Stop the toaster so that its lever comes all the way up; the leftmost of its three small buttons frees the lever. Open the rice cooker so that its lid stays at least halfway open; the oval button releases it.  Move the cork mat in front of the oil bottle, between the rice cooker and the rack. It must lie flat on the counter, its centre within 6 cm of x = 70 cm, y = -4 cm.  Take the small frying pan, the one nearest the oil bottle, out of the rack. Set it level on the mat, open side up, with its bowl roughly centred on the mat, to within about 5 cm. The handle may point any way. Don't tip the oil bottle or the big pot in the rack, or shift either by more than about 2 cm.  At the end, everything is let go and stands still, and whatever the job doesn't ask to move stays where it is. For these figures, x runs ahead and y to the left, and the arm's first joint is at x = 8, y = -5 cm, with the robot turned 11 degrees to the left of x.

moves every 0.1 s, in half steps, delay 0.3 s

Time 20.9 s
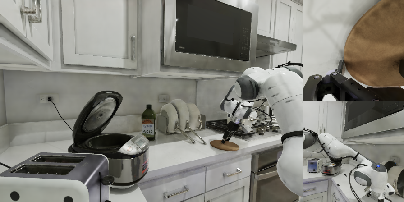C505 R635605514470593522429494430086e613500396

R447540374482526482500e466440424
R445530370482532482500e469438415
R449534372482532482500e469440419
R439528361480544482500e469432403
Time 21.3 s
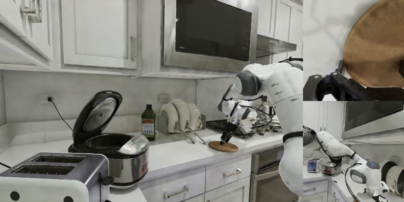C505 R630605508473594520426493433086e610496392

R440528365481544480500e467434405
R430524368484540486500e475436404
R440526393489536491500
R458534407491546491500e492464437
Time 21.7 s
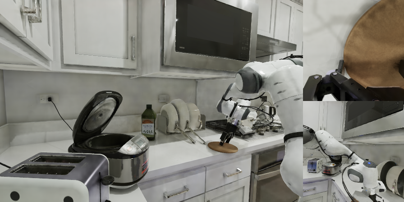C505 R626606500479596519418493443086e609493387

R443532407493552491500e489462433
R428526413493546493500e491466435
R421526420493550493500e488470439
R408526425493540493500
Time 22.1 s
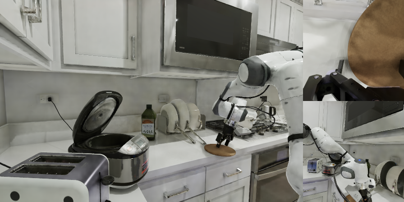C505 R619606493481596519413492451086e606487379

R418522444493532495500e487484461
R411520451495534493500e483486466
R404524458495522495500
R424528472497514494500
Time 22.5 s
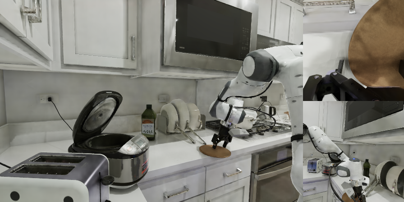C505 R611606487485597521406492467086e605484373

R435522482497514492500e477502497
R419522484497512492500
R422524488497506492500
R436520492497506492500
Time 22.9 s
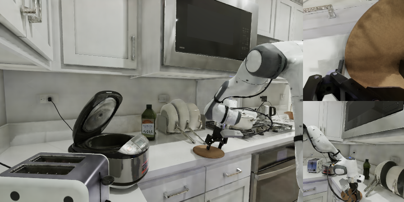C505 R599606483486597521404492474086e604482369

R445514495497504492500
R435514496497506492500e473508508
R419516498497506492500
R424512502499504492500
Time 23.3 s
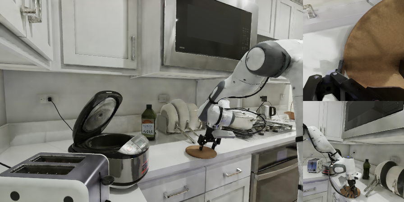C505 R589606481486597521404491475086e602482367

R437516508501504492500
R445516513501504492500
R447518515503504494500
R448518517503504494500
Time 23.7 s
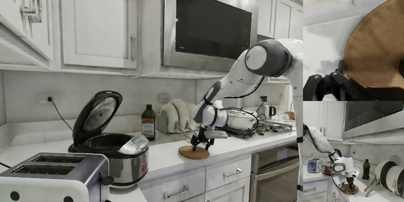C505 R575606478486597520403491476086e600482366

R464518521503504492500
R466520521503504492500
R471522522503504492500
R471524524503504492500
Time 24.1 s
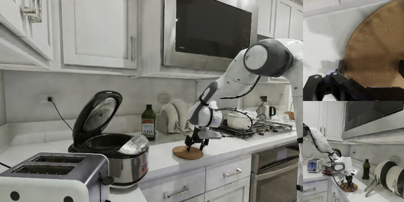C505 R566606477485597521403491476086e598482366

R475524523503504492500
R477522525501504492500
R481518525501504490500
R481518525501504490500
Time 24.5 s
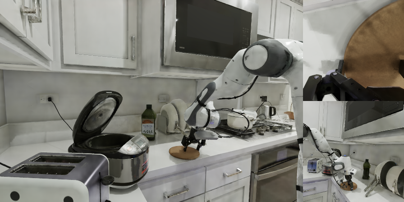C505 R562606476485596522403491476086e597482366

R481518525501504492500
R481520525501504492500
R487522526501504492500
R491522525501504492500
